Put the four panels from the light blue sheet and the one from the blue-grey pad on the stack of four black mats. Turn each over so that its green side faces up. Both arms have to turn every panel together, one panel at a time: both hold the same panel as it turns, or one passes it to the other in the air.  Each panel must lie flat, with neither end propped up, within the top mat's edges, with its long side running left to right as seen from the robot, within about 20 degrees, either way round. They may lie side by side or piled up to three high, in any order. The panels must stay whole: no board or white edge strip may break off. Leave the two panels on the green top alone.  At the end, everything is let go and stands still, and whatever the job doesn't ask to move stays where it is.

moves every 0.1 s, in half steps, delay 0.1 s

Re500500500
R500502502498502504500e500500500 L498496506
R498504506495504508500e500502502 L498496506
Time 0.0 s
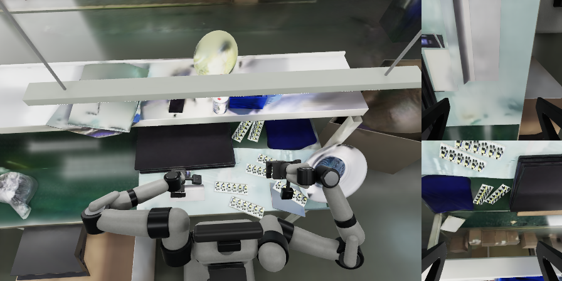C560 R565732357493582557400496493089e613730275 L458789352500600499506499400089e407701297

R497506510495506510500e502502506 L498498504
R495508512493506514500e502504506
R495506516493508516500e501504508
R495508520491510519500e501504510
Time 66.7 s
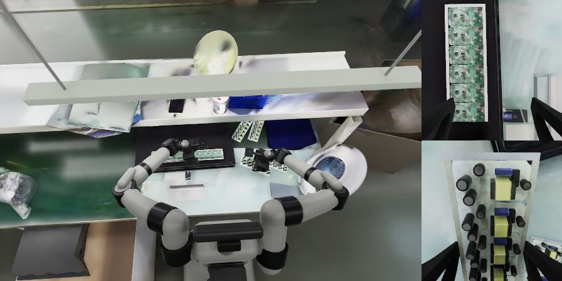C560 R552804389458591505518503598063e604711318 L479795398548587502505500400078e420716321

R449454481502494536500 L492488467502498462500
R445458480502494538500 L494490468502498462500
R443458482502494538500 L496492466502498464500
R441462480502492538500 L498492466502498464500
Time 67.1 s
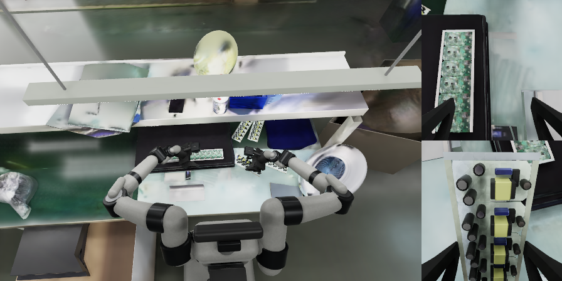C560 R541795387435576505513505599063e606711315 L479792391570572504505500400078e413718314

R437462478502492538500 L502490468502500462500
R435466478502492538500 L502492468502500464500
R435466480502492538500 L504496468500498464500
R435468482502492538500 L504498470500498464500
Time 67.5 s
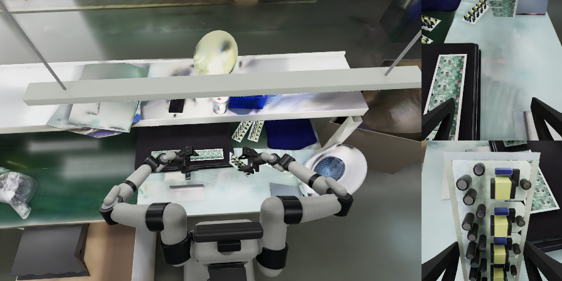C560 R530789384418557504507504600063e607715314 L481789386586551505505501400078e410723308

R433470482501490540500 L508498472500498462500
R435474482501490540500 L508502474500498464500
R439478484502492538500 L510504475500500464500
R441480486502492538500 L515502481502500464500
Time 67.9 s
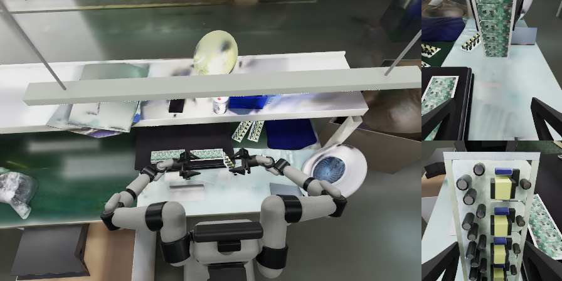C560 R517784381406533500501503600063e605723315 L483787380596527506506500400078e410730305

R447480489502492534500 L521500485502498468500
R462486492500494524500 L517502489500498476500
R468488492501496518500 L514502495501498484500
R474490496501498514500 L516502499503498490500
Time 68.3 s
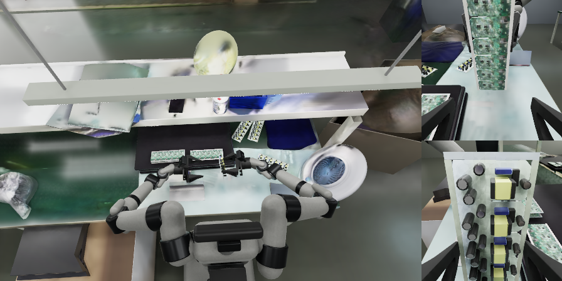C560 R508781379401514496497501600063e602733317 L487787377599508506506500400078e412738303

R476490496501498514500 L520502499501500492500
R480490497501496512500 L516502499501500492500
R482490497501496508500 L510504501500498494500
R484490497500498506500 L508504499
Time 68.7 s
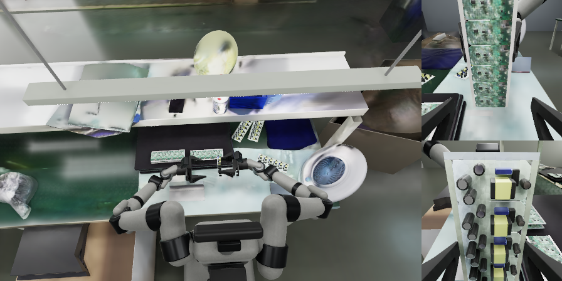C560 R504781378400507496496500600063e600737317 L490787377600503505505500400078e414741304

R486490499500498506500 L506502500500498496500
R486492497501498508500 L508502499
R486490499501498508500 L510502499502498494500
R490492497500498506500 L506502498
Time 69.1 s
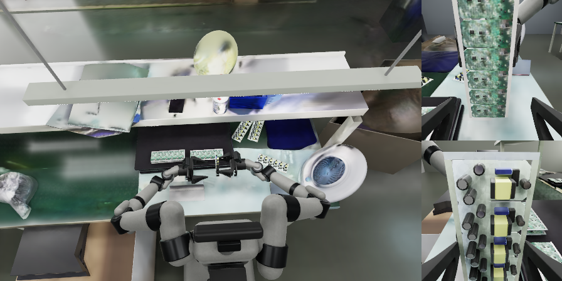C560 R502780378400503495495499600063e598739318 L492787376600501505505500400078e414742304

R496492500 L500504500
R498494500 L496504504
R498494500 L496502504
R498492498 L496502502
R498492498 L496502502
R500494500 L496502502
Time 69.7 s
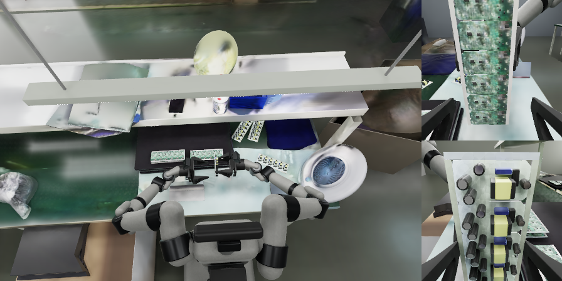C560 R501780378400502495495500600063e598740318 L493787376600499505505500400078e415743304

R500496500
hold
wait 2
L519500509
L541500517498500504500
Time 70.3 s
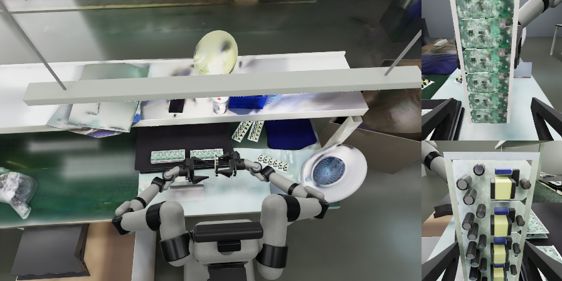C560 R501780378400501495495500600063e598740318 L493787376600499506506501400078e415744304

L555496514
L556494506
L540492501
L526494496
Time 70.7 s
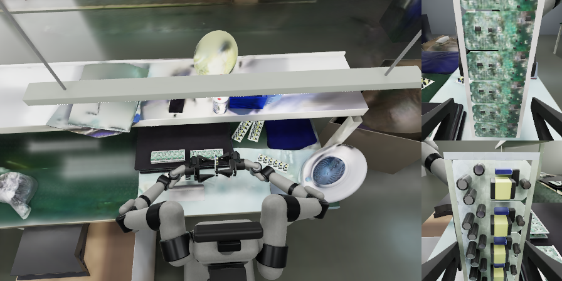C560 R501780378400501495495500600063e598740318 L501788379600501507507499400078e418746306

L512494497500502500480
L508496497500502500480
L508496497500504500488
L506496498
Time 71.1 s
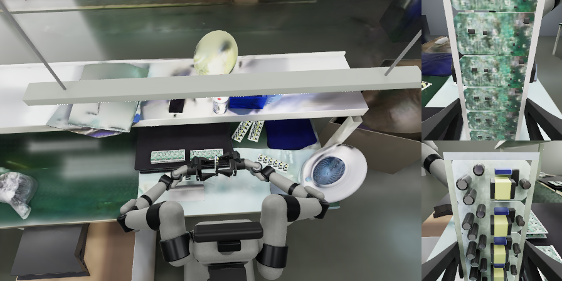C560 R501780378400501495495500600063e598740318 L503788379600500507507499400063e418746306

L506496498
L504496500
R500500500500498500514 L504498500500500500506
R498500498500498500513 L504498500
R500502500500500500508 L502498498
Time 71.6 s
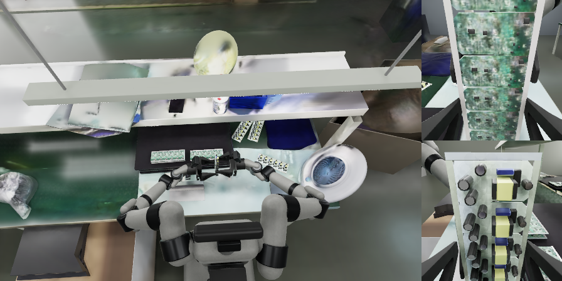C560 R501779378400501494494500600070e598740318 L503788379600501507507499400063e418746307

R502502502
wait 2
R522504503 L480500501500500504500
R544504507 L460502501500500506500
R565510510498502494500 L456502505499500518500
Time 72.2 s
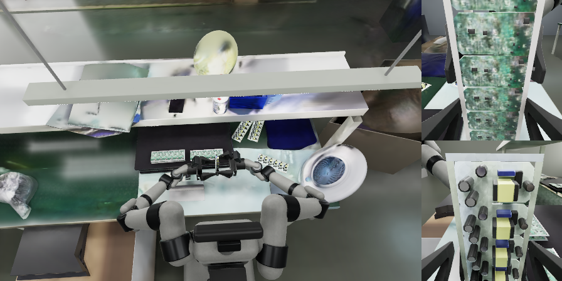C560 R502779378400500494494499600074e598740317 L502788378600501506506500400063e418745307

R579520517497504486500 L461504510498498526500
R573518517497504486500 L473496512500500526500
R569518518495506478500 L475500512500500530500
R567516520496506468500 L473506512498498536500
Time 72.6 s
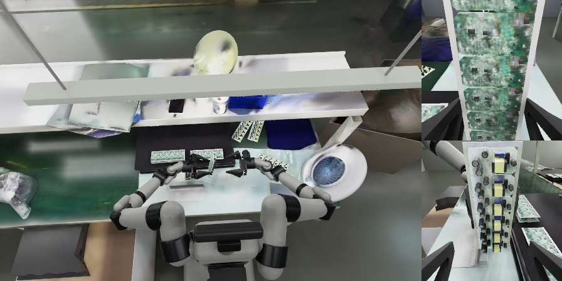C560 R515782380400507496496502600074e602735315 L496788380598518505505499400063e414737307

R573518525494508462500 L471502520499498540500
R569518524496510462500 L470500524499498540500
R569522522494510464500 L476502527500498538500
R571524523494508464500 L478504525500500538500
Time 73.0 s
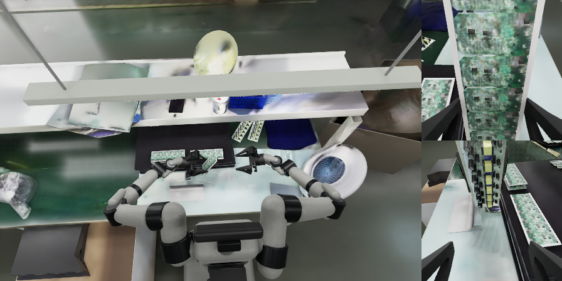C560 R529785385405531501503506600074e606724314 L491790383590544505506498400063e412727309

R572524527494508464500 L482504527500500538500
R574526529494510462500 L486500529500500538500
R576530529494512462500 L494500532500500538500
R574528529494510462500 L496502532500500538500
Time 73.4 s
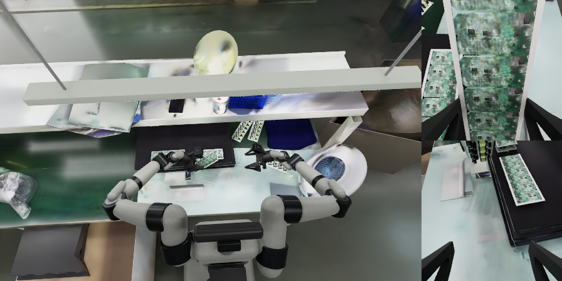C560 R541790389415553504510509599074e607717314 L486793387574568504507498400063e413720313

R572530529494510464500 L496504532498500536500
R568530528494510464500 L496506532498500536500
R562532526494510464500 L492512534498500538500
R558530528494508464500 L496512532498500538500
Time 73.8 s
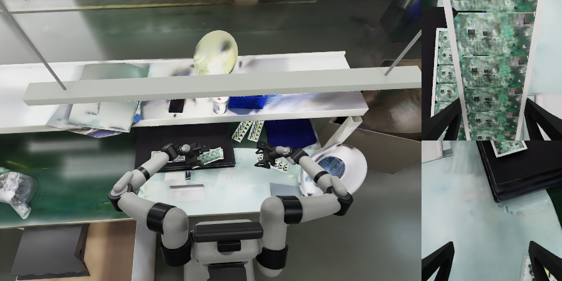C560 R556796394433574506519509598074e606714316 L485794393553585503508499400063e419717320

R558530528494508464500 L500512532498500538500
R554530526494510466500 L500512532498500538500
R549532523494510466500 L500514532498500538500
R547532521494508464500 L500516532498500538500
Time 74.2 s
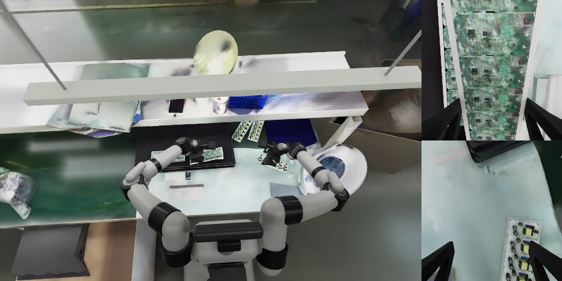C560 R567803399453588506527508596074e604714319 L484798399527596501509499400063e429715329

R543530523496508464500 L502522534498500538500
R541528523496508466500 L504526536498500536500
R533528518496508468500 L508532533499500520500
R525524514496508472500 L508534525500502506500
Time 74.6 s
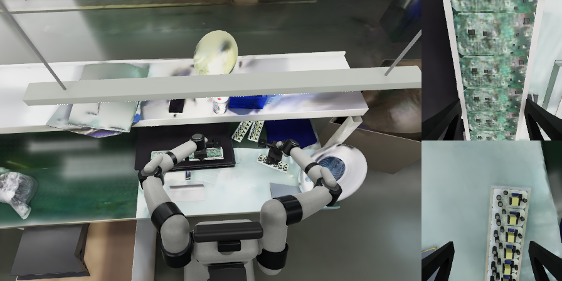C560 R576809403477597504534504594074e599715324 L483803406502600500509500400063e442715337

R515518511497506478500 L503534516
R513518511499504482500 L498526506
R513518509499502486500 L498516500
R512518505499502490500 L504508500
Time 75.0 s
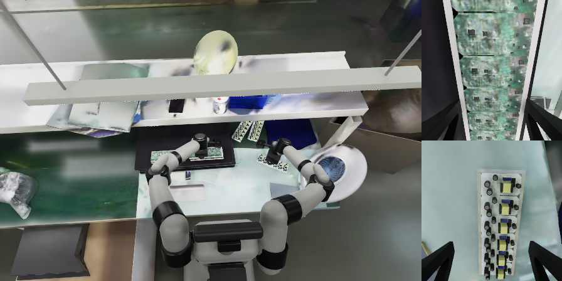C560 R579813404491600502538501593074e595718328 L482807409499600500508500400063e447718339

R510514503499504492500 L502506500
R510514501499504492500 L498508500
R510514501499502492500 L498508500
R508512503498502494500 L498508502
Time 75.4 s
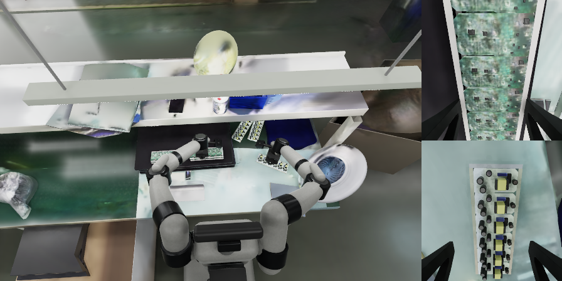C560 R580815405496600502539500592074e593719330 L483808409500600500508500400063e448718339

R510512503498502494500 L500508502
R510512501498502494500 L500508500
R506508498 L500506500
R504504496 L500506500
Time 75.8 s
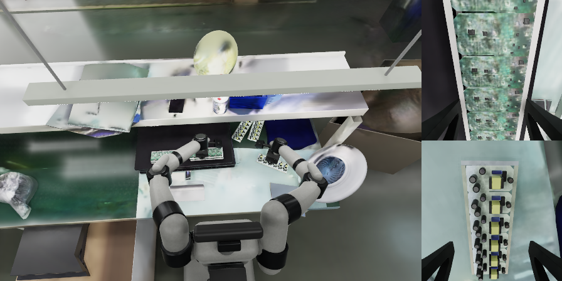C560 R581817406499600502539498592074e592720331 L483808409500600500508500400063e448719339

R506504496 L500506500
R506504496 L500506500
R506504496 L500504498
R504504496 L498504498
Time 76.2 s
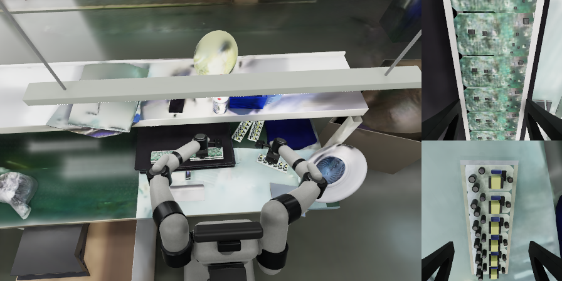C560 R582817406500600502540498592074e591720332 L483808409500600500508500400063e448719339

R502504496 L498504498
L500504498
L498504498
L498504498
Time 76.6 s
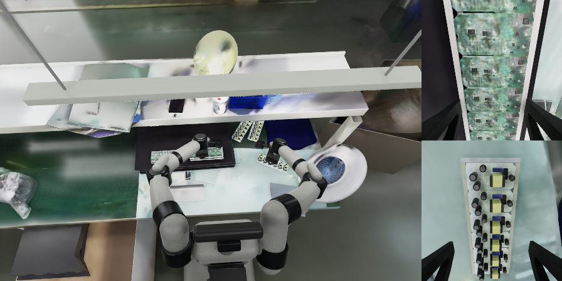C560 R582817406500600501540499592074e591721331 L483808409500600500508500400063e448719339

L498504498
R500504500 L498504498498500500517
R500508500 L498504498498498500517
R500510500 L500502498500498500512
R498510502 L500496502
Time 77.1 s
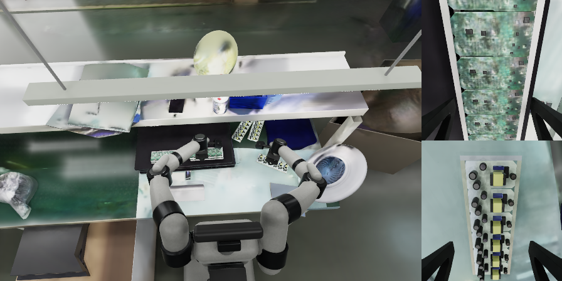C560 R582819405500600501540499592074e591721332 L483809409500600499508499400078e448719339

R498510502 L500496500
R496508504
R496508506 L500494502
R498506506 L502492502
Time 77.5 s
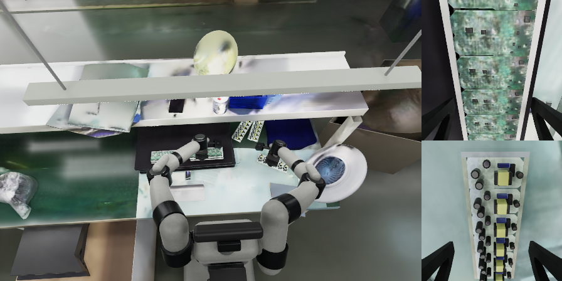C560 R582821405501600500540500592074e591723332 L483809409500600499508499400078e448719339

R498508506 L500492500
R498508506 L500492500
R498510506502502500500 L502492500
R496506506 L498492500
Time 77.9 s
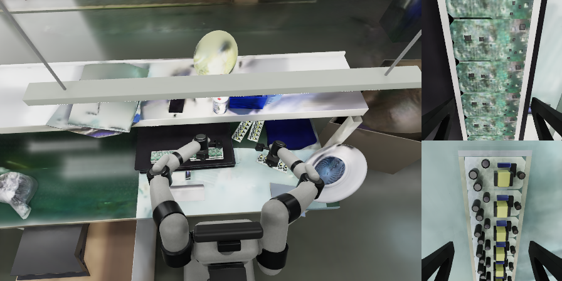C560 R583823405501600500541500591074e590724332 L484809409501600500508499400078e448719339

R496506506 L498492500
R498506506 L498494500
R500508506 L496494500
R498510504 L496494500
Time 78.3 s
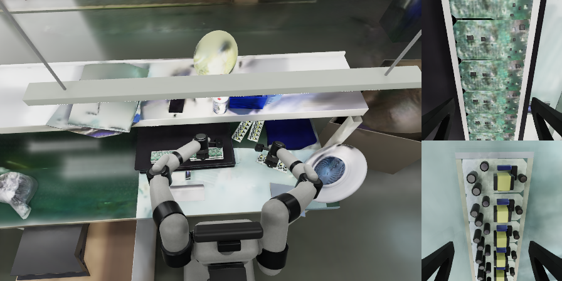C560 R582825405501600500541500591074e589725333 L484808409501600500508500400078e448719339

R498510506 L496492498
R496508506 L496492498
R496508506 L496492500
R496506506 L496496500
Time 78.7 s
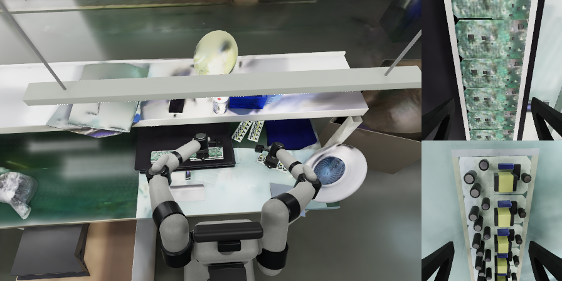C560 R583827404501600500541500591074e588727333 L484807409501600500508500400078e447718339

R498504506 L496494498
R497502508 L496490498
R497502508 L496486500
R496502506 L496490500
